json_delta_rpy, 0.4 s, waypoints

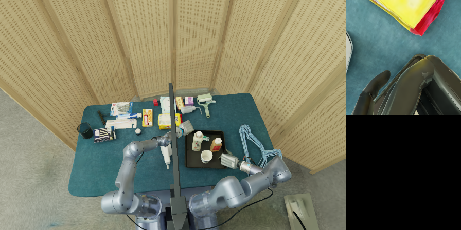R 306 -357 67, 40 -17 -90, 35 94 -3, 44, tips -12 92 131, -21 131 149, -25 78 87, -35 84 69, -49 88 54. L 496 -92 68, 16 7 -98, 55 -83 3, 43, tips -13 81 136, -2 117 159, 12 71 98, 28 78 86, 43 81 74. Camera -142 5 1336, 53 -1 -85, -6 -100 -2

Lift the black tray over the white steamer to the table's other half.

{"right": {"position": {"x": 1.9, "y": -1.0, "z": -47.8}, "rotation": {"roll": 0.2, "pitch": -0.7, "yaw": -1.2}, "grip": 0.27, "thumb": {"thumb_x": 1.4, "thumb_y": 3.7, "thumb_z": -6.2}, "index": {"index_x": -1.2, "index_y": -7.4, "index_z": -1.9}}, "left": {"position": {"x": -6.6, "y": -3.6, "z": -48.7}, "rotation": {"roll": -0.8, "pitch": 0.6, "yaw": 0.8}, "grip": 0.27, "thumb": {"thumb_x": 0.0, "thumb_y": 3.6, "thumb_z": -5.7}, "index": {"index_x": 1.2, "index_y": -6.7, "index_z": -1.5}}}
